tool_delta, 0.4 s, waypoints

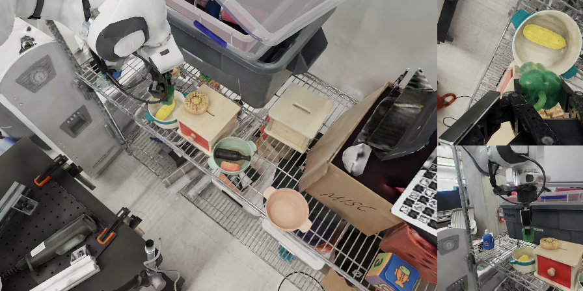R -154 708 535, 0 100 -1, 18 1 98, 43. Camera 891, -1 89 46, 100 1 0

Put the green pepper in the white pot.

R503533588500501534459
